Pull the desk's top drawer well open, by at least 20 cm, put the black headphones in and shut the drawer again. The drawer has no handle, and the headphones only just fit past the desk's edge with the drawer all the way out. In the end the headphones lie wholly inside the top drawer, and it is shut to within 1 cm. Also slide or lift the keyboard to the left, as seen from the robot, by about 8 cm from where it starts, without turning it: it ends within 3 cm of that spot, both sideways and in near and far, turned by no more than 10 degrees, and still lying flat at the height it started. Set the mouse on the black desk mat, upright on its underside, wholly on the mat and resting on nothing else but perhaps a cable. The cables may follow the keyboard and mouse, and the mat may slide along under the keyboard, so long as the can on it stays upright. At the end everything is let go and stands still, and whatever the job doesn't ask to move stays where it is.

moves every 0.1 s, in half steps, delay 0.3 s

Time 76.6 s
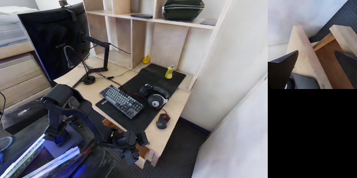C541 R515662314573567514435574483084

R499504496
R499502496
R497504494
R496504496
R499504499
R499504499
R497502497
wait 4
R495504489500502506500
R492506480498502507500
R492506477497504508500
R491506479497504508500
R492504480498504510500
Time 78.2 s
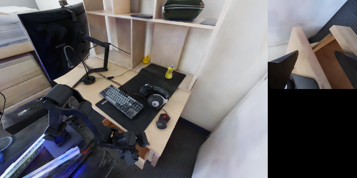C541 R515662313572568513434573484084

R492506480498506510500
R492506483498506510500
R493504484498506510500
R492504483500508508500
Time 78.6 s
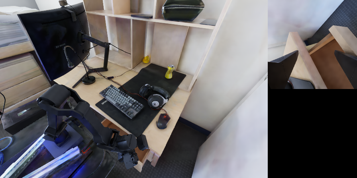C541 R513663309568572511429569484084

R490506484500508511500
R490506487501510510500
R490506484500510511500
R489508486500510511500
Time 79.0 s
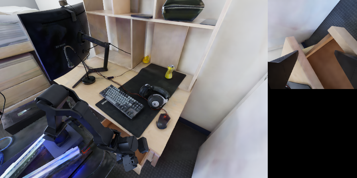C541 R512664306564577507425564487084

R492506486501510510500
R490506487501512510500
R489508488503512511500
R489506491504510510500
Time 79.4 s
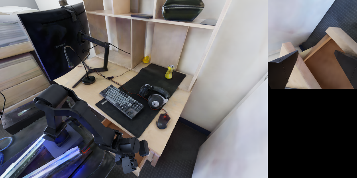C541 R511665303559581503420559492084

R492504491503510509500
R492504494501510507500
R494504494501510507500
R497504494503508506500
